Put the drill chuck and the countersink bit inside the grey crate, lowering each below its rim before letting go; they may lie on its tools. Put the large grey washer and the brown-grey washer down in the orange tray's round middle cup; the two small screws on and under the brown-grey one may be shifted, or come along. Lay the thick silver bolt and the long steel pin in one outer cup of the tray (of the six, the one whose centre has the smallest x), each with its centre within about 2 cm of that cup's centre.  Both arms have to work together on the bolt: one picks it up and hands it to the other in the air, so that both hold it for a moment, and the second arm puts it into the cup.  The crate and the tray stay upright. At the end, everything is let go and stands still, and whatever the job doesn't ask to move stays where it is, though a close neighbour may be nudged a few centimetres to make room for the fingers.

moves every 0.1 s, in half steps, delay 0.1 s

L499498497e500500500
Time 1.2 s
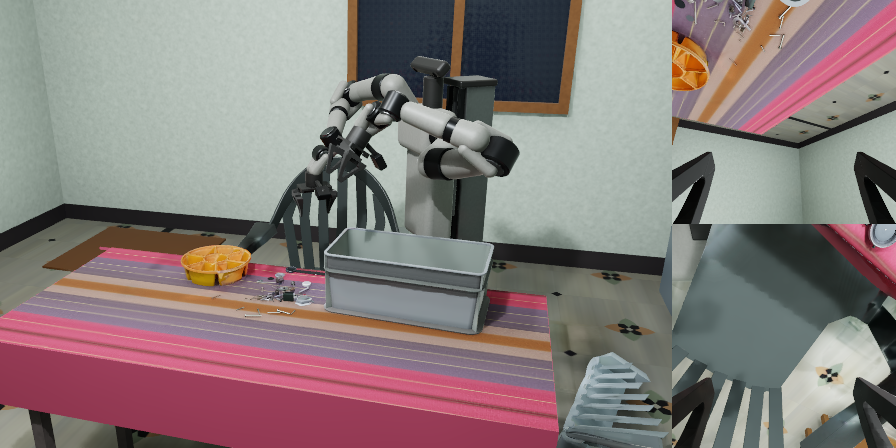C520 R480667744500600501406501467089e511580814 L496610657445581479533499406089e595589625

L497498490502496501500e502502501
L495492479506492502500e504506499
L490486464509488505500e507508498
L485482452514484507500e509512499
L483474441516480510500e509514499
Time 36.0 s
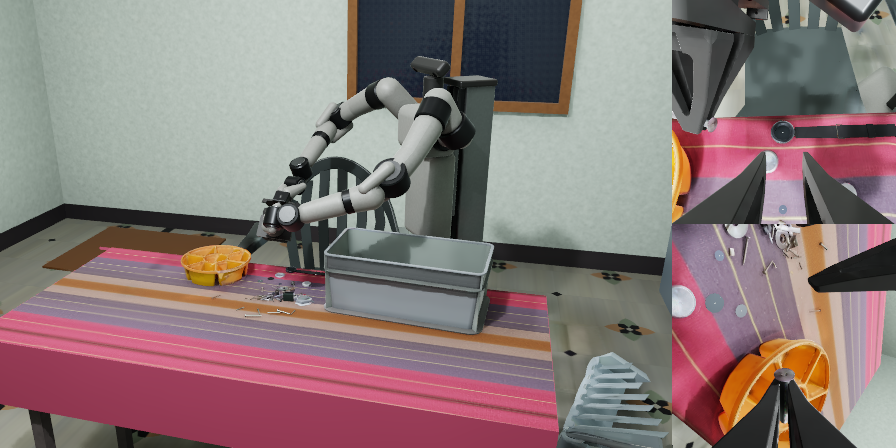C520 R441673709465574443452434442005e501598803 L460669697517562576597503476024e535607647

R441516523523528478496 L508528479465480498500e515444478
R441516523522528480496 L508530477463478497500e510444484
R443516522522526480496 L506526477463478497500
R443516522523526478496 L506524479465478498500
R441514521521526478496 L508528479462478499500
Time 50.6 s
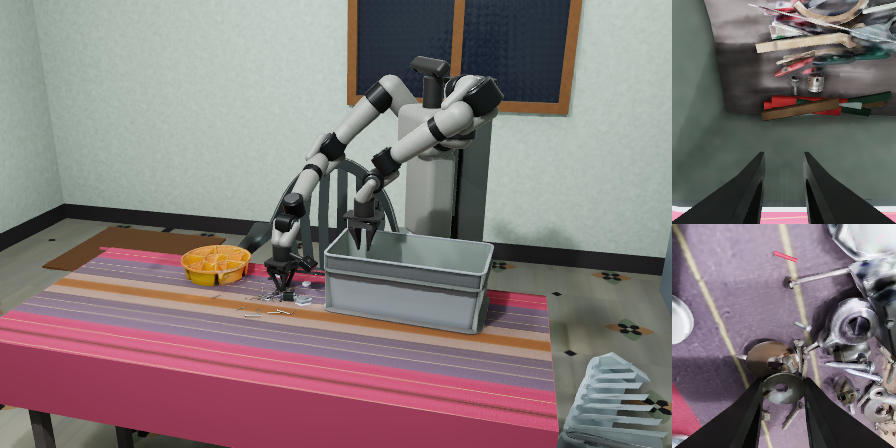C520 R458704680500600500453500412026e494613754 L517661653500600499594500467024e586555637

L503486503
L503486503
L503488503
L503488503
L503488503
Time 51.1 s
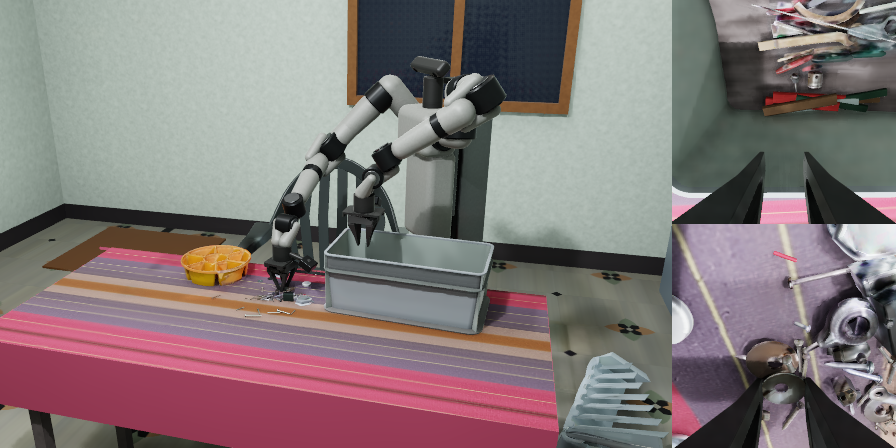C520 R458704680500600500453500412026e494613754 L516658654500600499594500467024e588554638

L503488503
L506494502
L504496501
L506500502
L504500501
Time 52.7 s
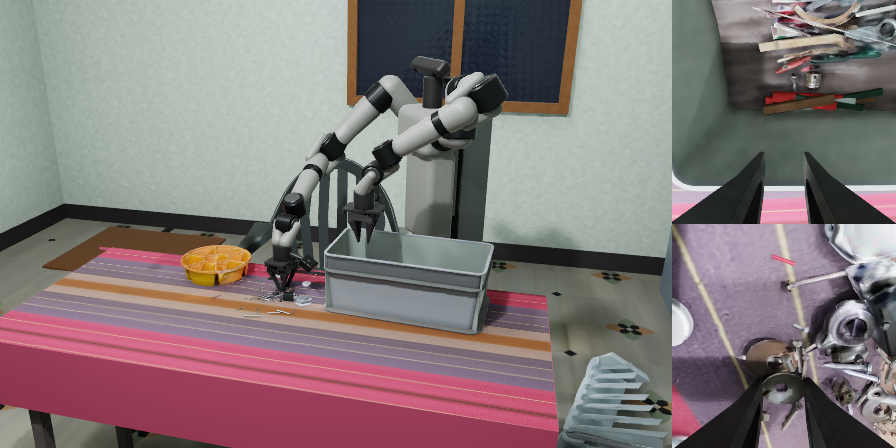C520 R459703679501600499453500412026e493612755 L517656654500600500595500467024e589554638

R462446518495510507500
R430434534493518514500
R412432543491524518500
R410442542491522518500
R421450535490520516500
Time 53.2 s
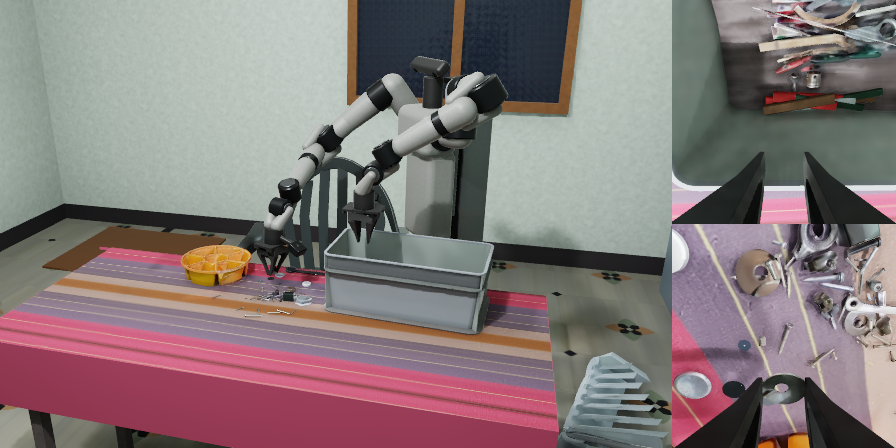C520 R445691686491599494441490420026e491607763 L517656654500600500595500467024e589554638

R433456527490518516500
R430462528490518516500
R425468530491518514500
R426474535491518514500
R428484535491518514500
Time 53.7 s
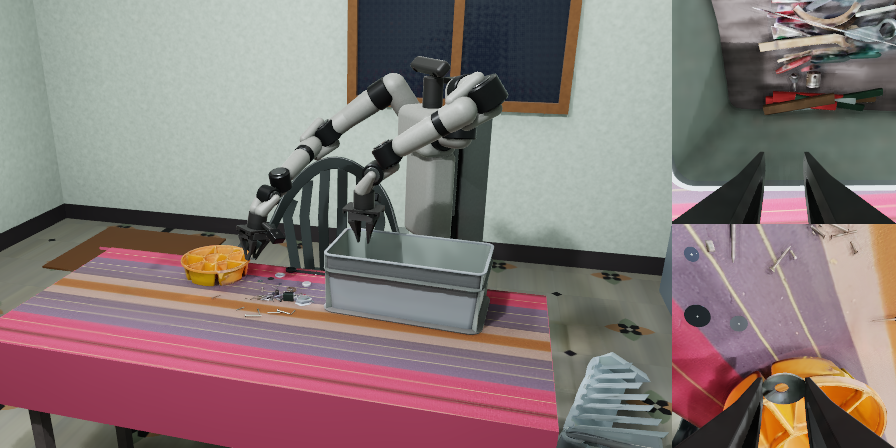C520 R430683692479597487432476431026e490605768 L517656654500600500595500467024e589554638

R426490539493518514500
R426496539493518512500
R454500526495512507500
R454498522495510509500
R449496518492510510500
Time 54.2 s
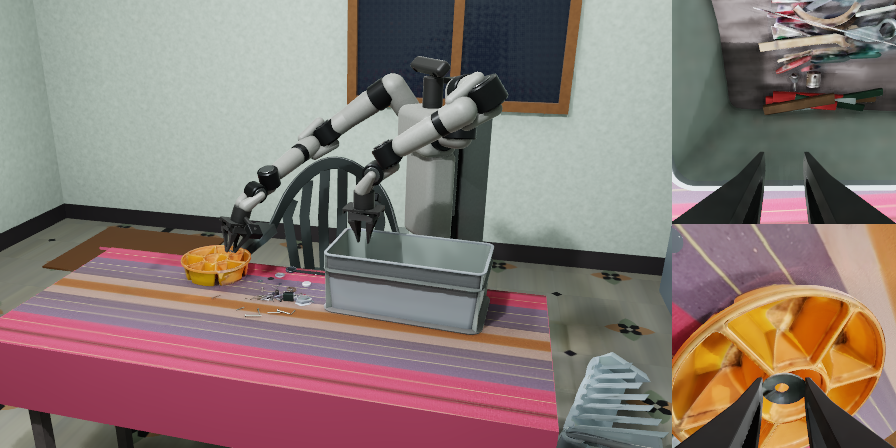C520 R415683701469594486426467442026e490605769 L517656654500600500595500467024e589554638

R442494524492514510500
R456498520495510509500
R465502513495506507500
R474502501496504505500
R478500503496504505500
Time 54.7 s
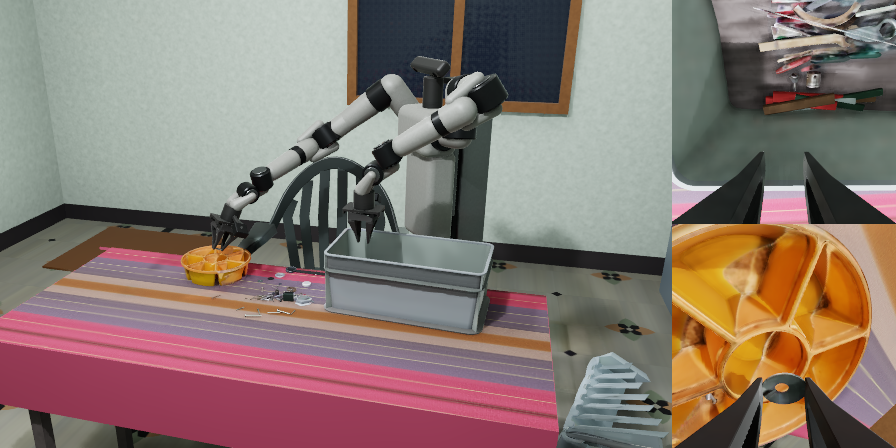C520 R404683706461591485423459451026e490607767 L517656654500600500595500467024e589554638

R482500502496502505500
R484500503
R484500503499502504500
R487498500
R493498495
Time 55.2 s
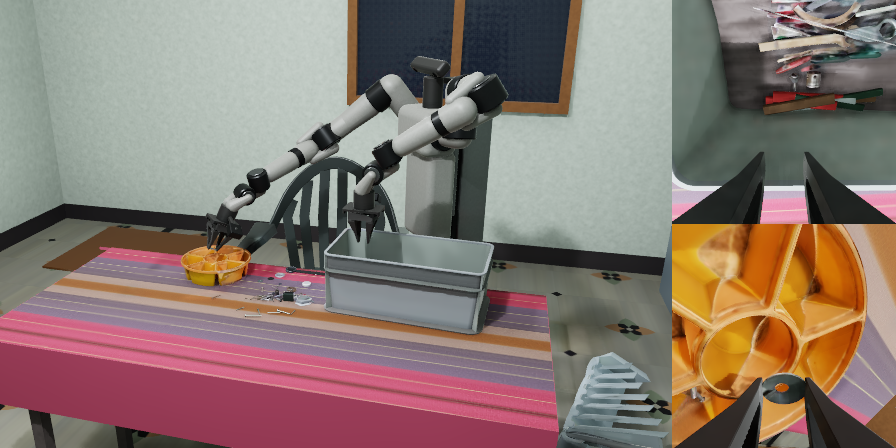C520 R401684708459590485422457454026e490608765 L517656654500600500595500467024e589554638

R492500497
R492502497499500502500
R492504499
R495502496
R498498495
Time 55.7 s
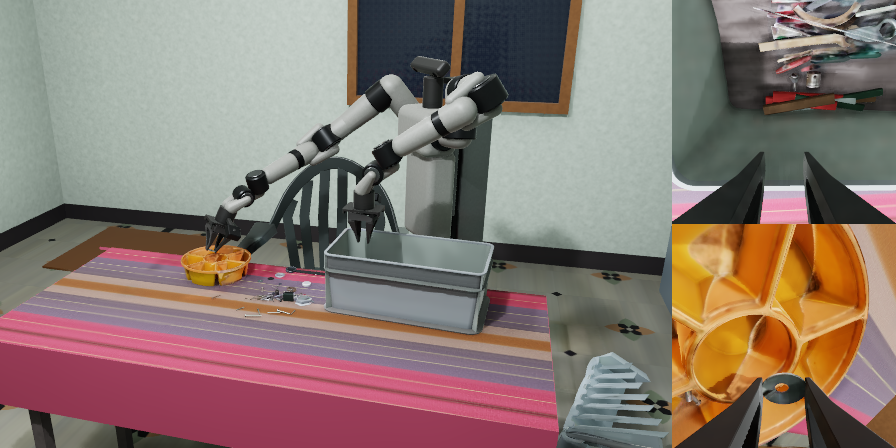C520 R400685708459590485422457455026e490608763 L517656654500600500595500467024e589554638

R498496495
R498496495
R498496495
R497496497
R496496499
R498496499
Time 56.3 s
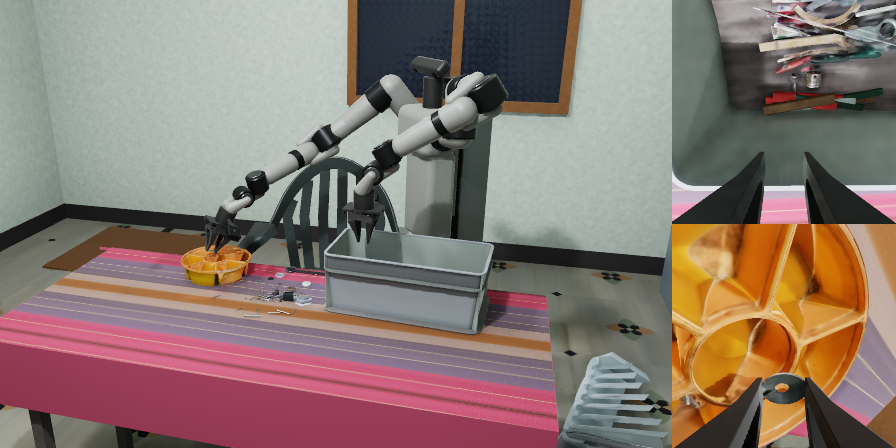C520 R400685708458590485422456455026e490609763 L517656654500600500595500467024e589554638

R498496499
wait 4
R500502500
R501502498
R504512495499500502500
R506522496
R513536500
R518546504
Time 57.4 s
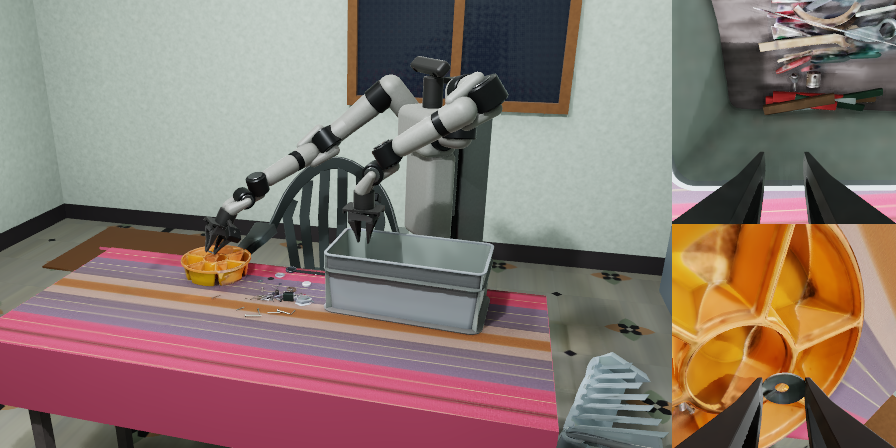C520 R400687707457589484423455454026e491610762 L517656654500600500595500467024e589554638

R513536505
R510526502
R504510501500500500514
R501506503
R501504503
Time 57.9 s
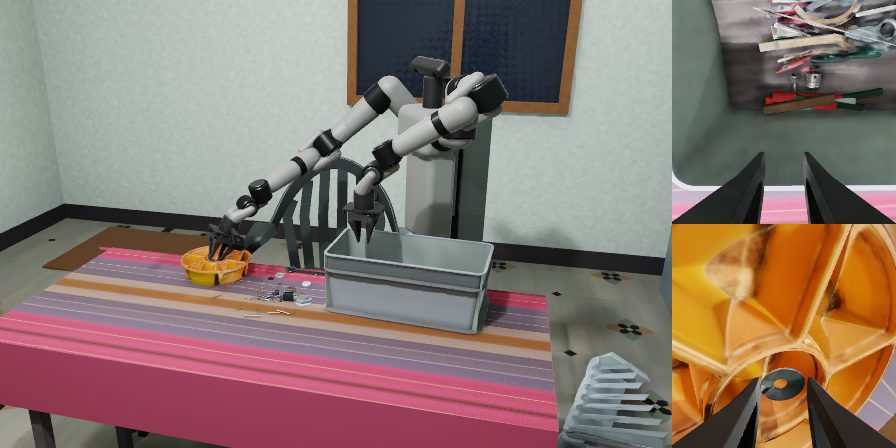C520 R402692707457589484423455454038e491612762 L517656654500600500595500467024e589554638

R501504503500502500492
R501504503500502500491
R501506503501502498494
R501504504
hold
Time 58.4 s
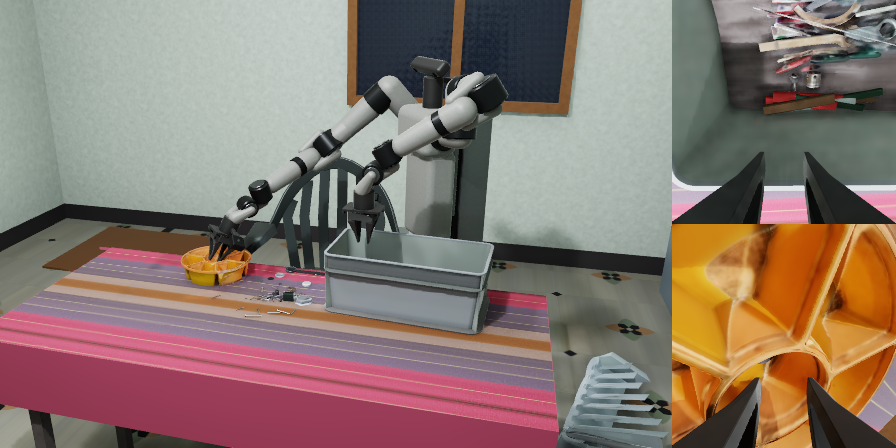C520 R402692707457589484423455455029e491612762 L517656654500600500595500467024e589554638

hold
R497494501
R496488501
R492466499
R489444496
R507436486499506496500
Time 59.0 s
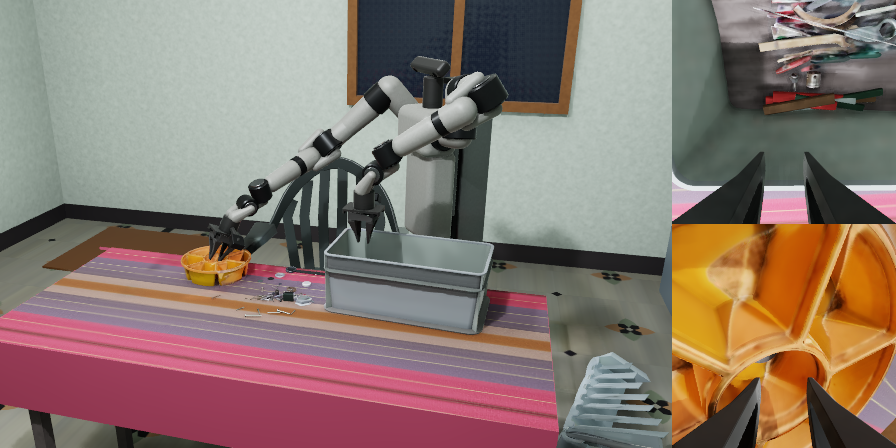C520 R402688706458589484422456455029e491611763 L517656654500600500595500467024e589554638

R535448481502512490500
R559476472503514486500
R565492473501516485500
R569498470501516485500
R542500483501508492500
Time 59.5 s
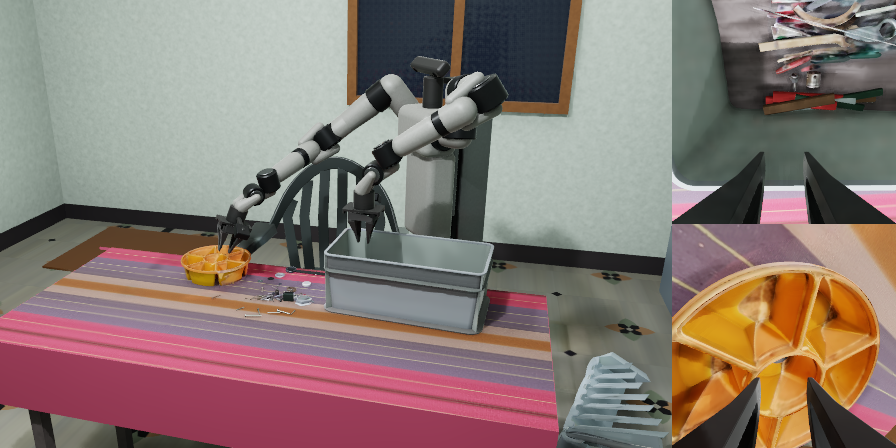C520 R415682700466594490412465467029e491608765 L517656654500600500595500467024e589554638

R541500481501508492500
R556500476502514488500
R574504465502514484500
R551498465500506489500
R547500470499506491514
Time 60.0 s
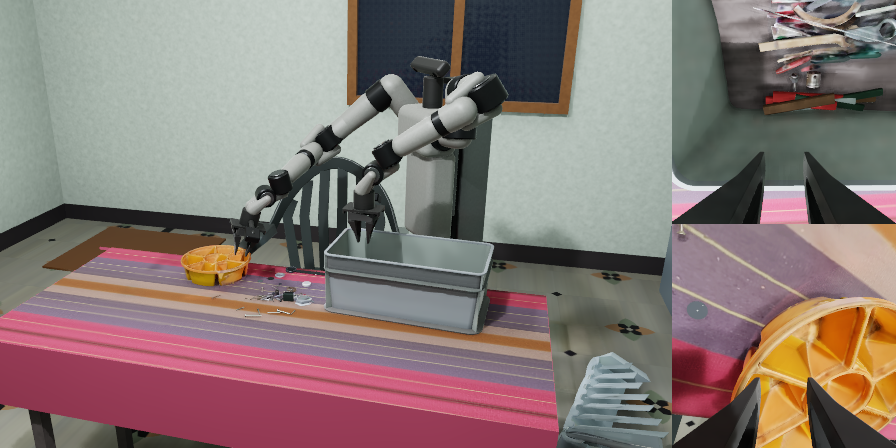C520 R427683695474596493407473475029e491609763 L517656654500600500595500467024e589554638

R558506474500512487514
R573510469502516484508
R554506469500508489500
R557510467500506489500
R563514474501512485500
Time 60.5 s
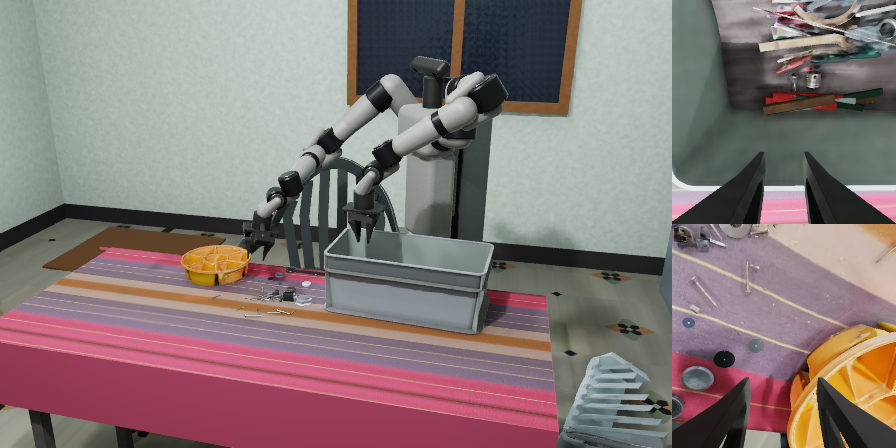C520 R438684690481598497403480486042e492611758 L517656654500600500595500467024e589554638

R577520470502514484500
R555512471500508489500
R554512473498508489500
R558514474500512487500
R563518472501512485500
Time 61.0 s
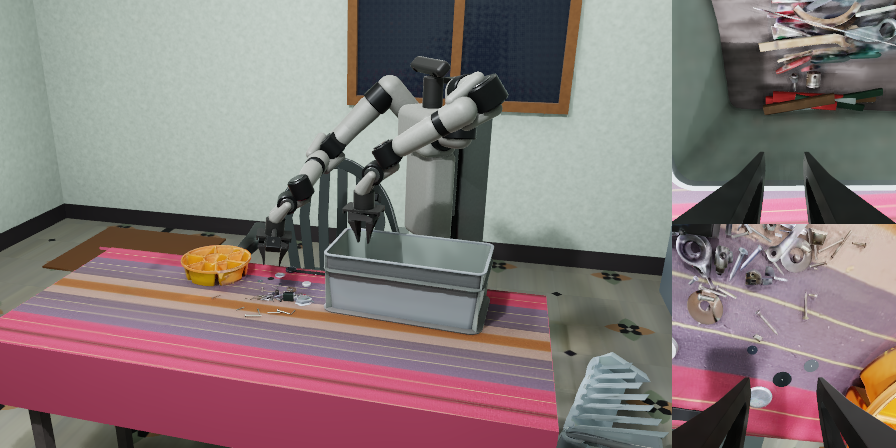C520 R452688685491600499400491498042e494614753 L517656654500600500595500467024e589554638

R549510471500508489500
R534514483499506491500
R528522489500506494500
R524522494499506496500
R520516492499504496500
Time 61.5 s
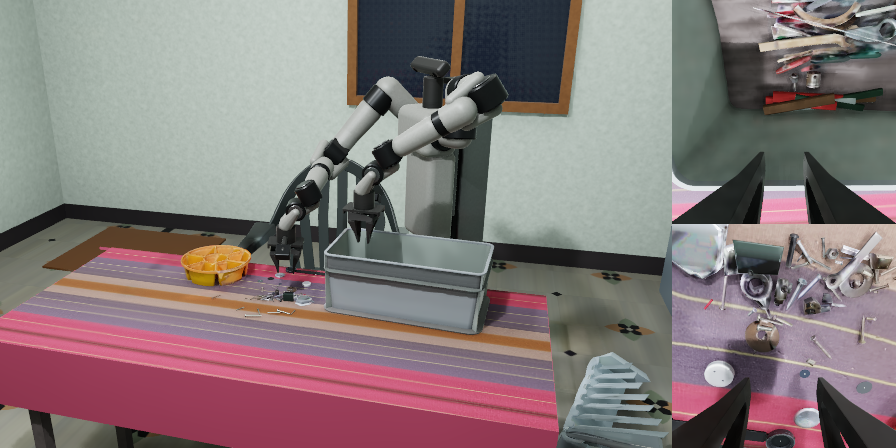C520 R462692681498600500400498504042e496617748 L517656654500600500595500467024e589554638

R514510490499504496500
R510506489
R506508496
R503512499
R498512499
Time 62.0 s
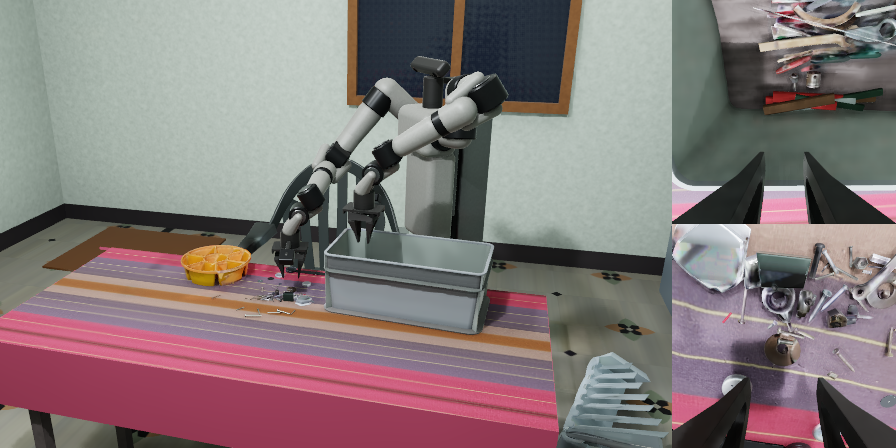C520 R464694679500600499400500505042e498619746 L517656654500600500595500467024e589554638

R499510497e500496494
R499508496e498494493
R499502496
R494494494
R496494494
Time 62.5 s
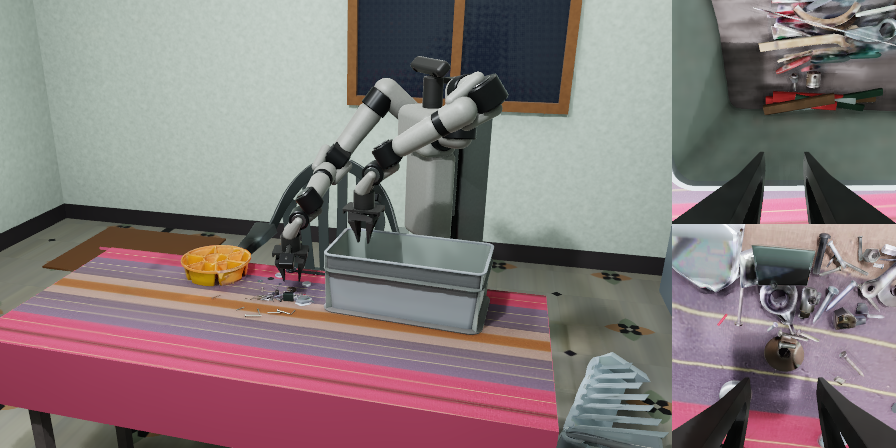C520 R465697680501600500400501507042e498620746 L517656654500600500595500467024e589554638

R498496495
R498496495
R497498497
hold
hold
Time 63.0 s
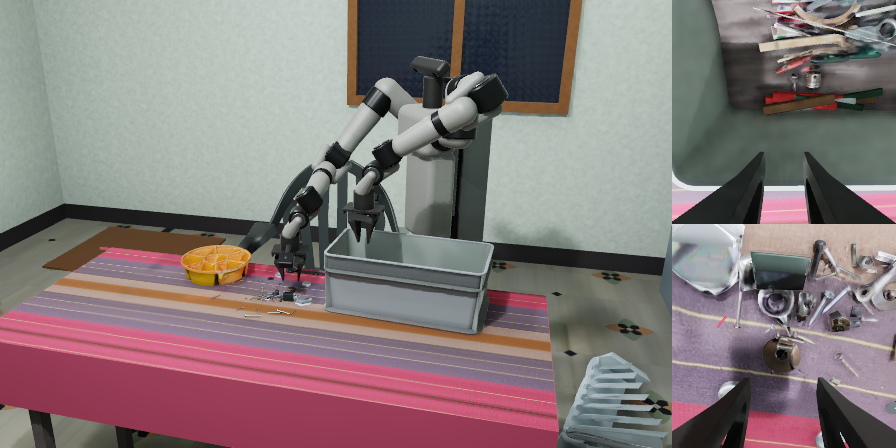C520 R464696679500600499400500506042e498619746 L517656654500600500595500467024e589554638

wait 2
R501512498
R501522496
R503518497
R504520499
R501518498
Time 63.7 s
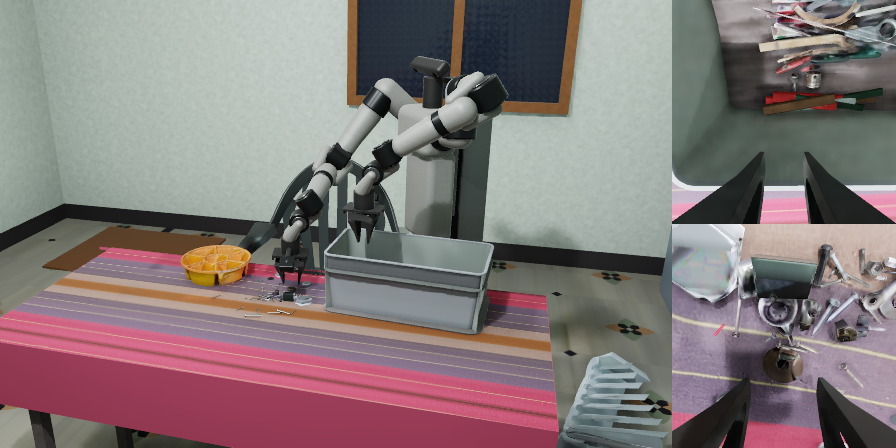C520 R464699679500600500400500505042e499620745 L517656654500600500595500467024e589554638

R503518499
R502516501
R500514500
R500514500
R500514500
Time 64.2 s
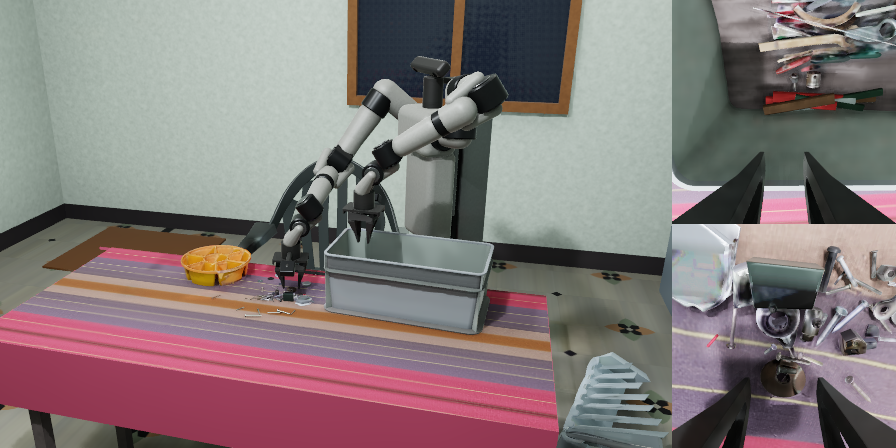C520 R464703679500600500400500505042e500622744 L517656654500600500595500467024e589554638

R500512500e501498492
R500508500500502500480e500496494
R500502500501502498480
R502502501500500500490
R502502501500500500495
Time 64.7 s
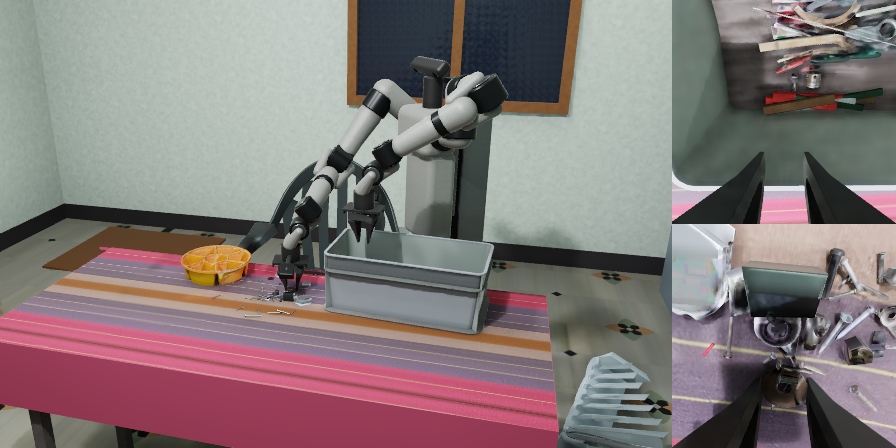C520 R464704678500600500400500506028e500621743 L517656654500600500595500467024e589554638

R499504502500500500495
R500502500500500500495
R500502500500500500505
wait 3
R501492503
R499484502
R483466506
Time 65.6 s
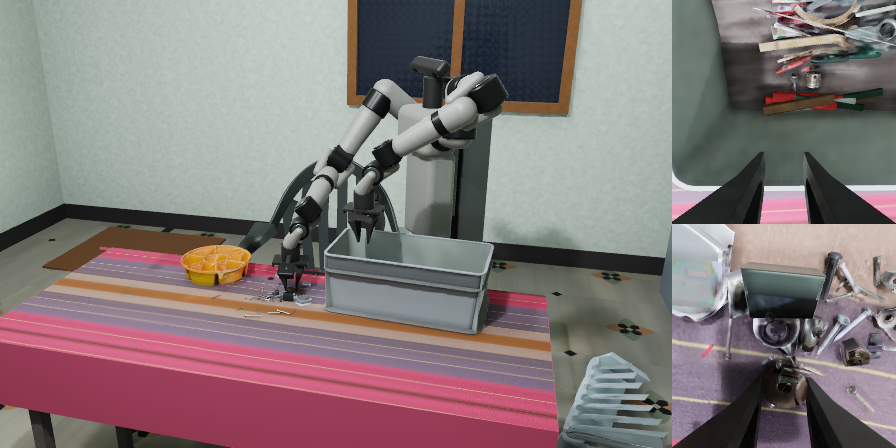C520 R464703678499600499400499505028e499620743 L517656654500600500595500467024e589554638

R469452516501498498500
R444446524502494501500
R437452528501492503500
R440460525501492503500
R440466529502494501500
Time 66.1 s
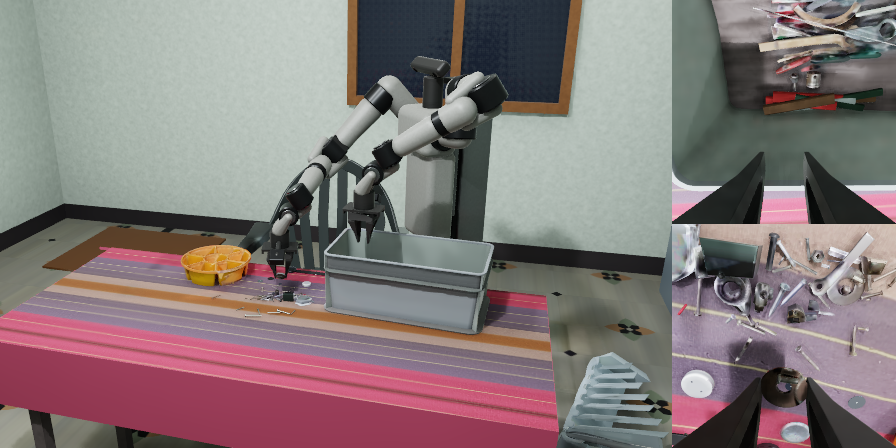C520 R454693682500600499400500500028e495612746 L517656654500600500595500467024e589554638

R438466529502494501500
R434462529500492500500
R430462530499492504500
R425462530500494506500
R432468529500494506500
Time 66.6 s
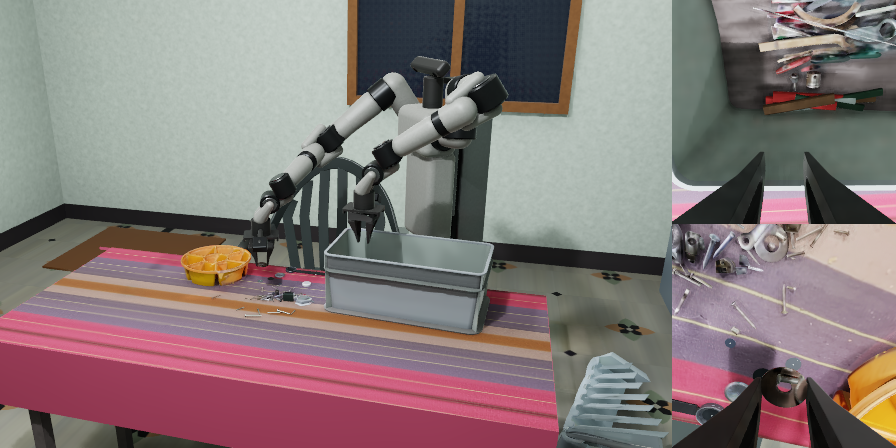C520 R439686689499600499400499493028e492605749 L517656654500600500595500467024e589554638

R433474527497494514500
R428480527493494519500
R431486530495496519500
R432490529494496521500
R431492526493494525500
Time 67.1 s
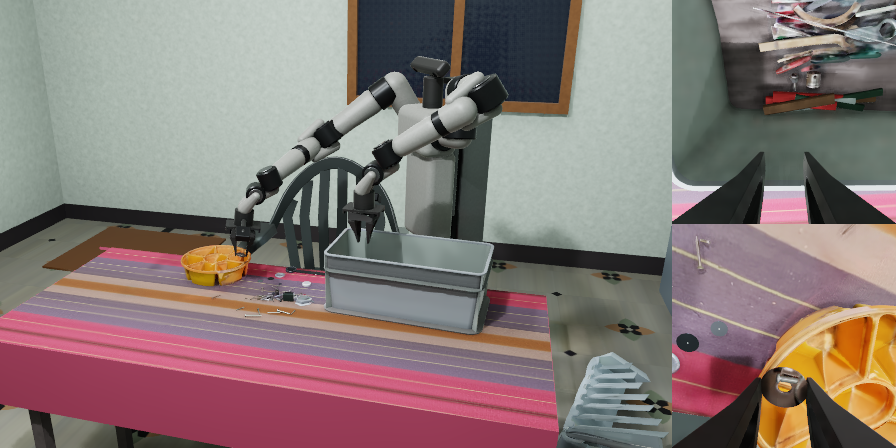C520 R423682695484599495402484487028e491603753 L517656654500600500595500467024e589554638

R437496526492496523500
R439500533494496521500
R443500528494496521500
R449498524493496519500
R460500522495498513500
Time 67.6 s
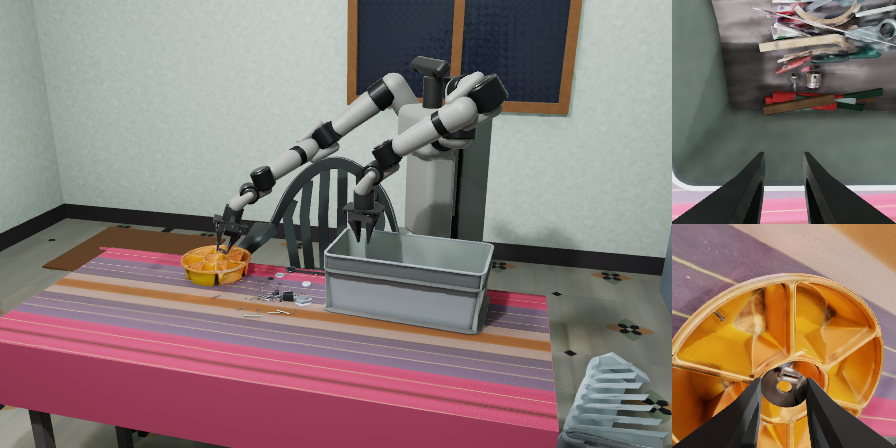C520 R408681700466593487408465484028e490605758 L517656654500600500595500467024e589554638

R467504520498500512500
R472504511497498509500
R478504507497498508500
R482502508498500506500
R487500502498498506500
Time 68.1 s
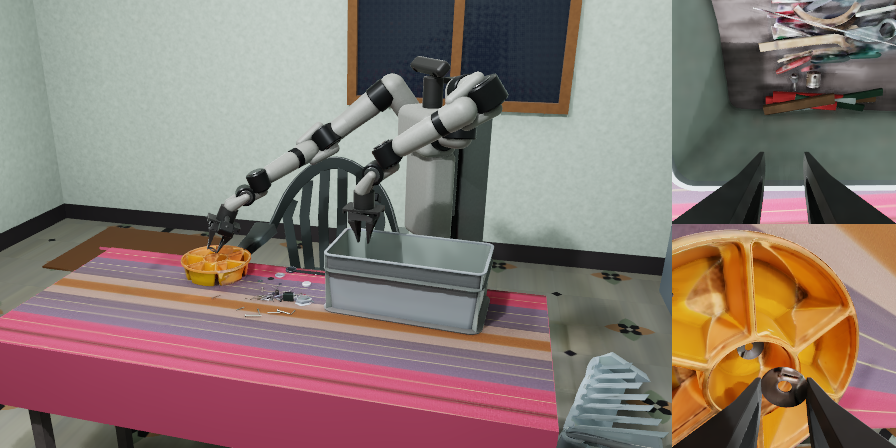C520 R402683705460590486411458483028e490607759 L517656654500600500595500467024e589554638

R488498498496498505500
R489500500
R491504501499500504500
R494506500
R495506496
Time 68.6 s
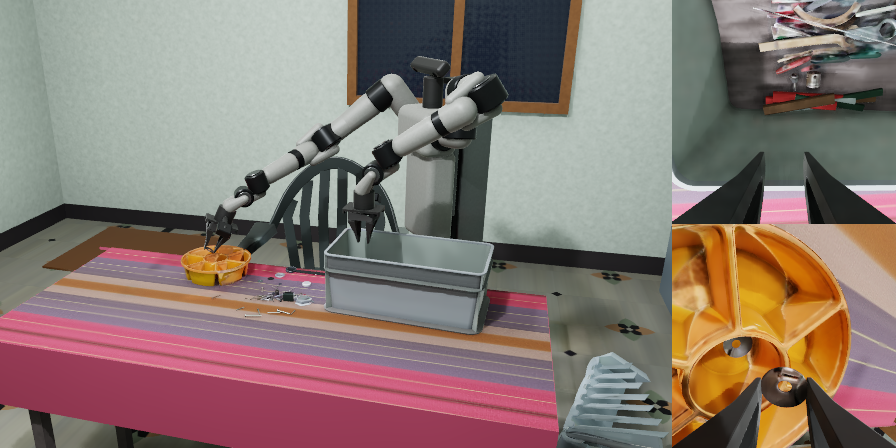C520 R400684705457589485412455483028e490607758 L517656654500600500595500467024e589554638

R497502497
R497498497
R499496496
R499496496
R499498497
hold
R501502498
R501506498
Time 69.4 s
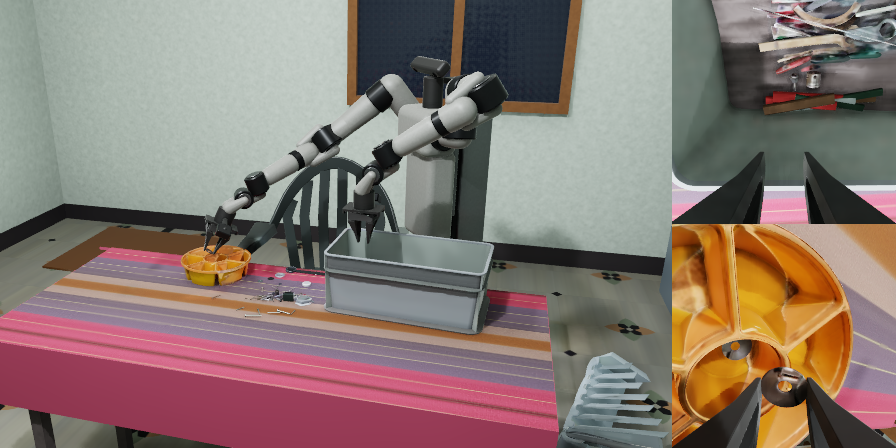C520 R399684705457589484413455483028e490608758 L517656654500600500595500467024e589554638

R506520502
R509530503
R514538509
R516540510
R512530509
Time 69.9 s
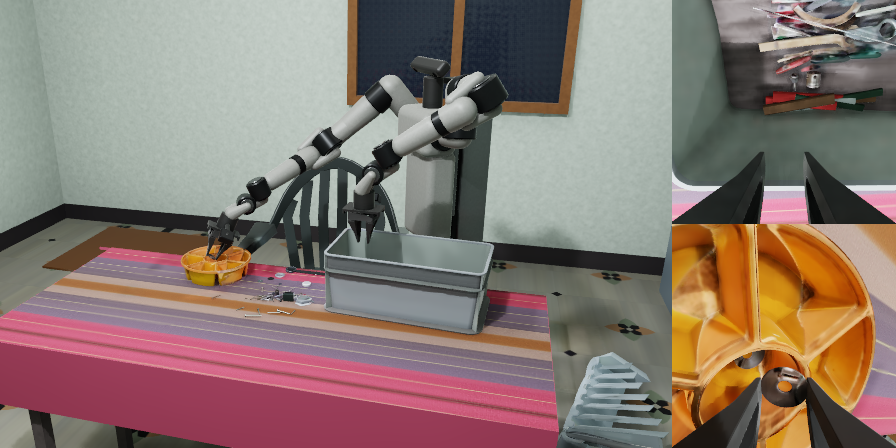C520 R401691706457589484412454484028e491610758 L517656654500600500595500467024e589554638

R507520505
R503508503501500498514
hold
hold
R499500502500500500492
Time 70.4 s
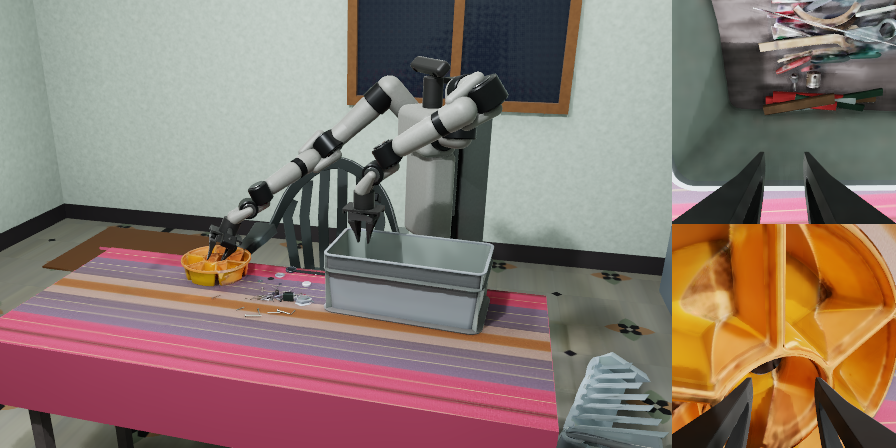C520 R402693706457589484412455484040e491612758 L517656654500600500595500467024e589554638

R499502502500500500491
R499502502500500500495
hold
hold
hold
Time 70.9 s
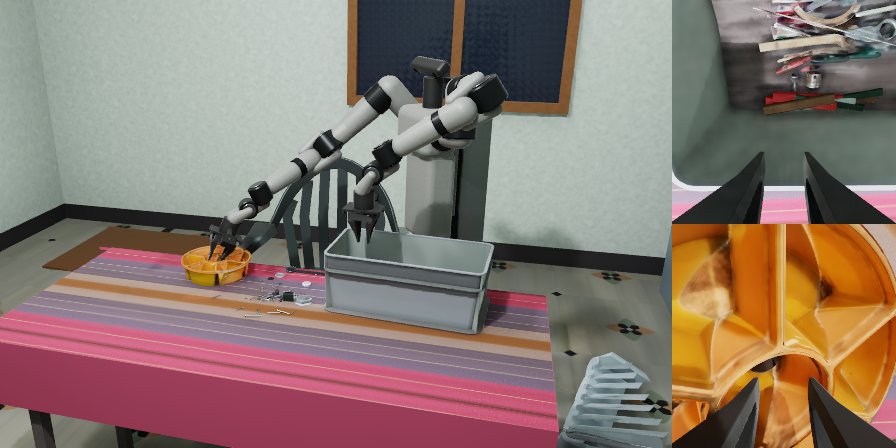C520 R402693707457589484412455484031e491611759 L517656654500600500595500467024e589554638

R499494497
R497488497
R491468497
R486450493
R490424505
R501416520
R515426546
R522434568
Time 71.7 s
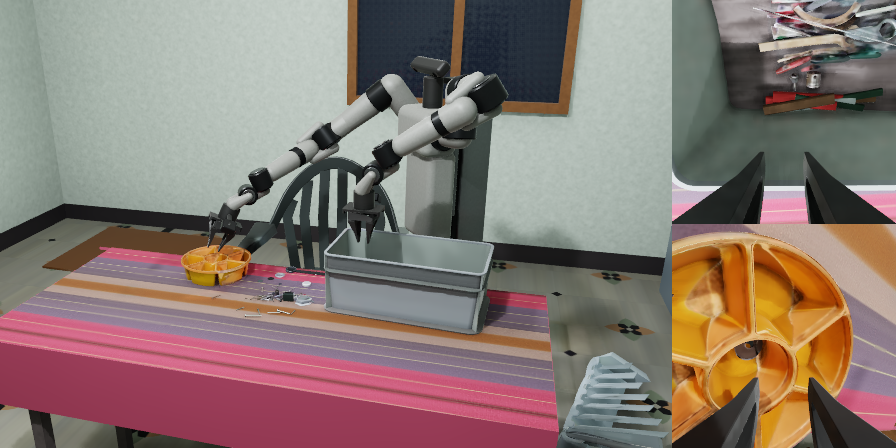C520 R404678706458589482413455483031e490606767 L517656654500600500595500467024e589554638

R522456561
R513468547
R504484523
R504492506
hold
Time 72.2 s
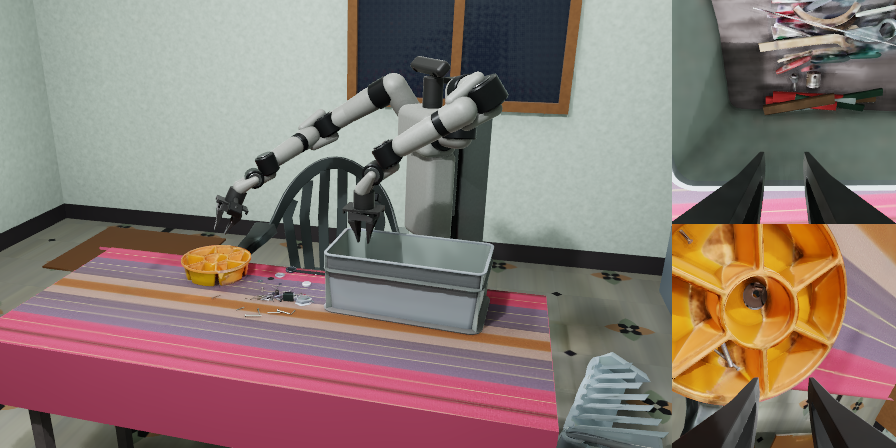C520 R407671716457589483412455484031e490600779 L517656654500600500595500467024e589554638

hold
hold
hold
hold
hold
hold
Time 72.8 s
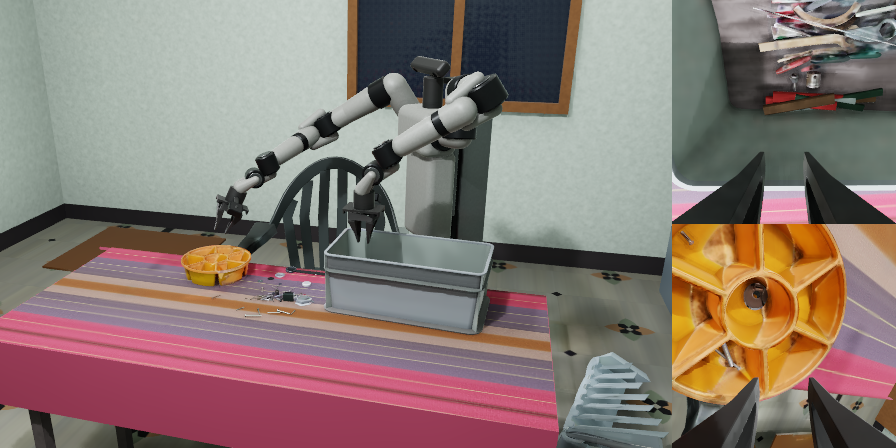C520 R407671715457589484412455484031e490600779 L517656654500600500595500467024e589554638

hold
hold
hold
hold
hold
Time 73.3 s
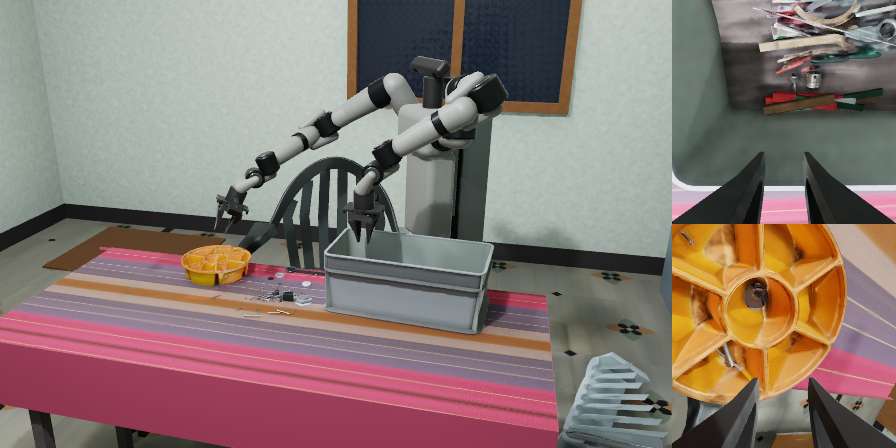C520 R407671715457589484412455484031e490600779 L517656654500600500595500467024e589554638

hold
hold
hold
hold
hold
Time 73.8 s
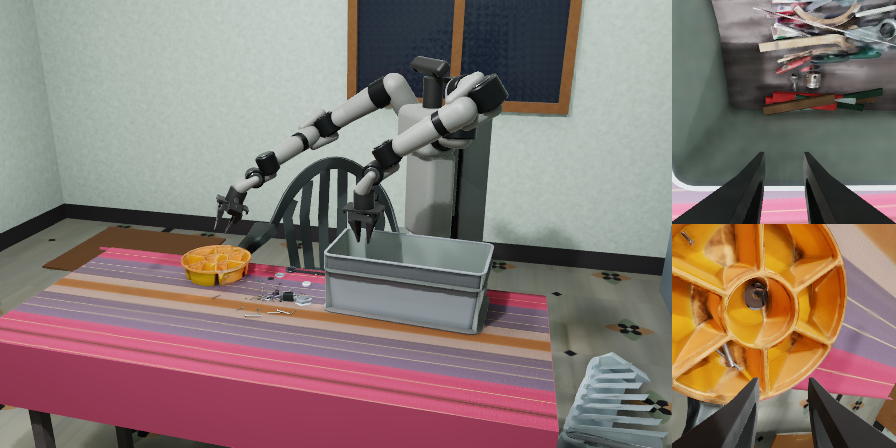C520 R407671715457589484412455484031e490600779 L517656654500600500595500467024e589554638

hold
hold
hold
hold
hold
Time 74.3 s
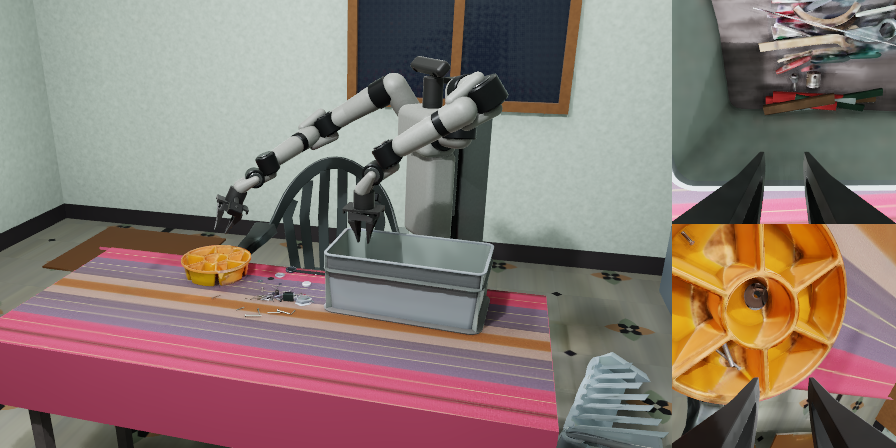C520 R407671715457589484412455484031e490600779 L517656654500600500595500467024e589554638

done
